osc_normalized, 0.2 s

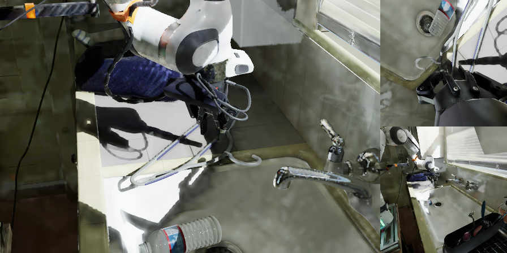R 565 364 50, 7 12 -99, -67 74 4, 40. Camera 253 -559 637, 23 83 -51, 96 -27 0

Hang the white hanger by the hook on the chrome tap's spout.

[0.003, 0.000, 0.000, 0.000, 0.000, 0.000, 0.07]
